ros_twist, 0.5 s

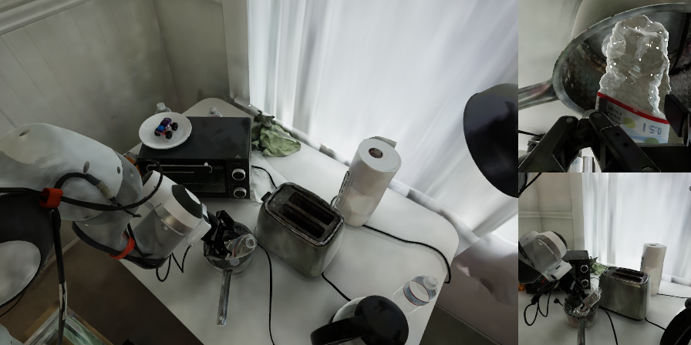R 458 -79 88, 21 -54 -82, 94 34 2, 57. Camera 178 -328 913, 53 31 -79, 51 -86 0

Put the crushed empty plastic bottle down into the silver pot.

twist: {linear: {x: -0.001, y: 0.001, z: 0.000}, angular: {x: 0.00, y: 0.00, z: 0.00}}
gripper: {position: 0.077}
